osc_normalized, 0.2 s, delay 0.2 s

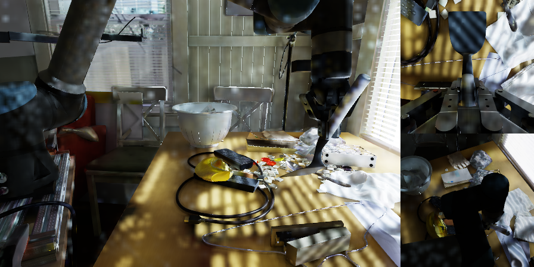R 630 -311 189, -2 -15 -99, 97 -25 2, 17. Camera 165 -668 322, 40 88 -27, 91 -41 0

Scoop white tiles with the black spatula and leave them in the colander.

[0.006, 0.014, -0.052, 0.000, 0.000, 0.000, 1.00]
